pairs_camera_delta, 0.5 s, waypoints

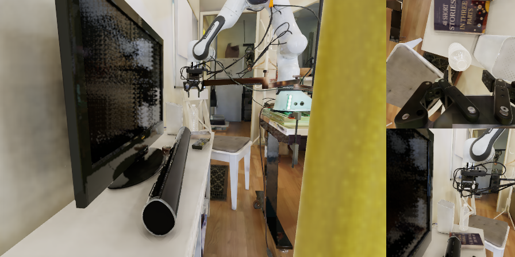R 4 -214 1358, 0 98 21, -99 3 -16, 64. Camera 319, 0 -98 -21

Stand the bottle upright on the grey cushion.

position x=+0 y=+57 z=+11 rotation rx=-0.4 ry=-0.1 rz=+0.0 grip=+1
